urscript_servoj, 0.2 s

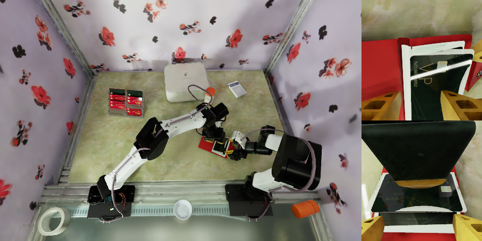R joints -21 85 26 -29 -53 -87, 213 -246 29, 31 74 -60, 92 -39 -2, 65. L joints -59 144 125 -56 22 -38, 240 -189 30, -18 -40 -90, -34 -83 44, 37. Camera -113 -2 851, 50 -1 -86, -1 -100 0
servoj([-0.3715, 1.4813, 0.4454, -0.5139, -0.9308, -1.5272]) # right
rq_move(76) # right
servoj([-1.0244, 2.5139, 2.1840, -0.9706, 0.3755, -0.6639]) # left
rq_move(153) # left

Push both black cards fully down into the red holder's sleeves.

servoj([-0.3703, 1.4686, 0.4431, -0.5109, -0.9323, -1.5225]) # right
rq_move(74) # right
servoj([-1.0233, 2.5113, 2.1934, -0.9815, 0.3778, -0.6612]) # left
rq_move(157) # left
